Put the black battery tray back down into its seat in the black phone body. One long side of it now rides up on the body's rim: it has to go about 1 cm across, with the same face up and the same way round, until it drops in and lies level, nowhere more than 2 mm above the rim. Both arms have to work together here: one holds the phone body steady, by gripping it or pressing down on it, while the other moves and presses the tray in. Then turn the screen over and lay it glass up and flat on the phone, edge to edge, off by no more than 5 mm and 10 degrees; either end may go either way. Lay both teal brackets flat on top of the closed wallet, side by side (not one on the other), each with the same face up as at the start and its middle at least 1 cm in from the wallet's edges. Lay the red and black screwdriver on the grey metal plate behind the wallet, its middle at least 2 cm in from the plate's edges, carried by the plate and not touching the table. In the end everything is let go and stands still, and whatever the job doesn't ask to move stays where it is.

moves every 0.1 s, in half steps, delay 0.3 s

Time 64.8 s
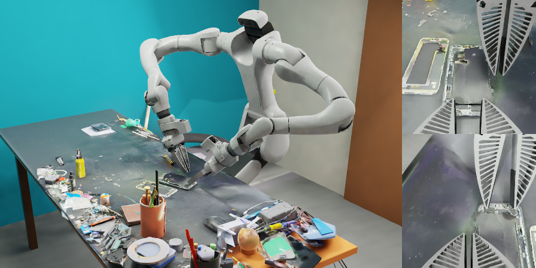C520 R487702679537591480453500412005e446600777 L493704660439570538551498586036e623613617 E500533

R507510497 L497504498
R506508499 L499504497
R502508501
R502510501 L499504497
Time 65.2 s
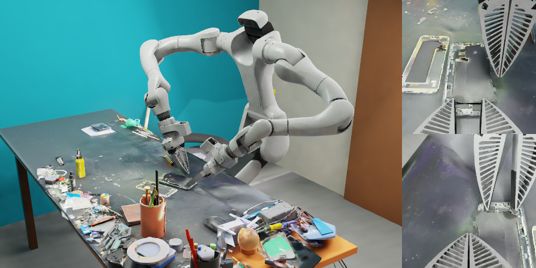C520 R487704679537591480452500412000e447601777 L492706660439570538551498586036e622614617 E500533

R502506501 L499506497
L500506500
hold
hold
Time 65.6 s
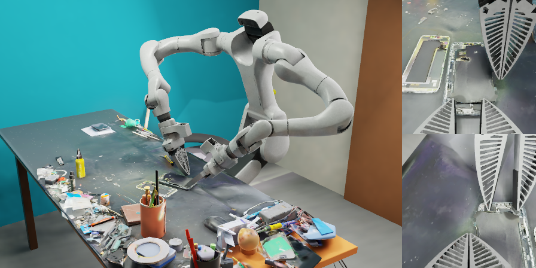C520 R487705679537591480452500412000e447602776 L492706660439570538551498586036e622614617 E500533

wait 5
R498502496
R494502491501498503500
R494502491
R494500491
R491498492
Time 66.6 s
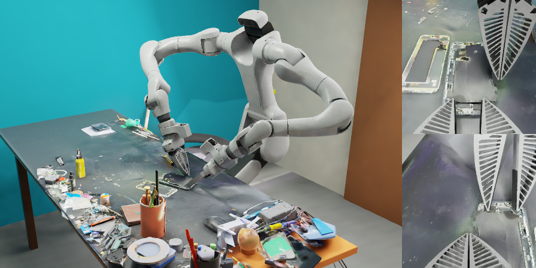C520 R487706678537591480452500412000e447602776 L492706660439570538551498586036e622614617 E500533

R491498489
R488496485
R487496484
R488496485
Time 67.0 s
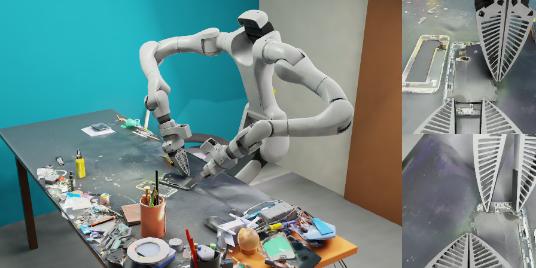C520 R487706678537591481453501412000e446602774 L492706660439570538551498586036e622614617 E500533

R489496488
R491496492
R494496494
R494496494
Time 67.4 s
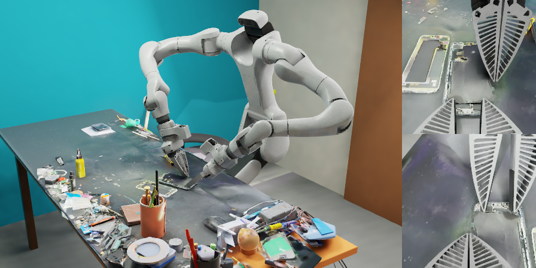C520 R486706677537591481453501412000e446602773 L492706660439570538551498586036e622614617 E500533

R494496494
R496496495
R496498495
R497498498
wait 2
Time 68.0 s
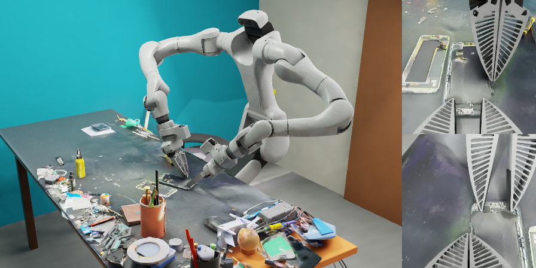C520 R486706676537591481453500412000e446602773 L492706660439570538551498586036e622614617 E500533

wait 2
R498500496
R494500491
R493500488
R497498491
R500500493
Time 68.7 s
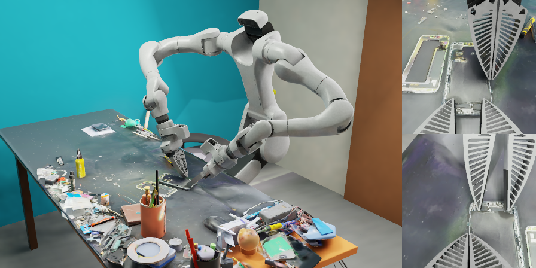C520 R485706675536591480452500412000e446602773 L492706660439570538551498586036e622614617 E500533

R500504493
R502504494
R502504494
R503504495
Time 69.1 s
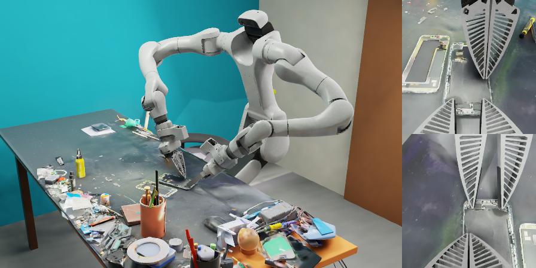C520 R483706674536591481452500412000e446602771 L492706660439570538551498586036e622614617 E500533

R502504497
R502504497
R502504497
R502502497
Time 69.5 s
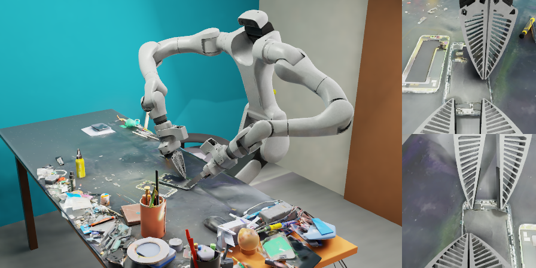C520 R483706673536591481453500412000e446602771 L492706660439570537551498586036e622614617 E500533

R502502497
R502504497
R502504497
R502502497
R502502497
R502504497
R502504497
R502502497
R502490497 L501490498
R502480497 L501478498
R493452496496510488500 L474466495498500496500
R485430497494518477500 L451462491497500491500
R478436497492520473500 L423458478494500491500
R475448498492520473500 L415462472491502492500
R483470501493516481500 L432468476493500496500
